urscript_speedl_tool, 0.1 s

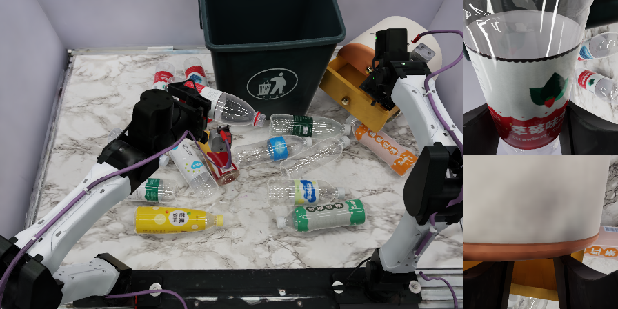R 376 800 618, 38 75 54, 71 13 -69, 42. L -90 684 527, 51 34 79, -13 94 -31, 52. Camera 974, 0 87 48, 100 0 0

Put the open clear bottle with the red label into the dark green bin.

speedl(in_tool([0.021, -0.015, -0.178, 0.17, 0.23, 0.35]), a=5) # right
rq_move(137) # right
speedl(in_tool([0.000, 0.000, 0.000, 0.00, 0.00, 0.00]), a=5) # left
rq_move(149) # left
